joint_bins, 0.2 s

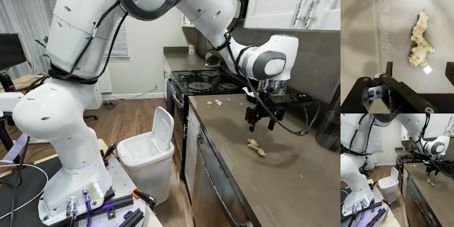R joints -32 28 10 -100 -8 130 -76, 614 -271 85, 2 -4 -100, -85 53 -4, 75. Camera -24 -484 458, 54 69 -47, 79 -62 0

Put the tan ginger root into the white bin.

127 130 128 131 129 126 127 218
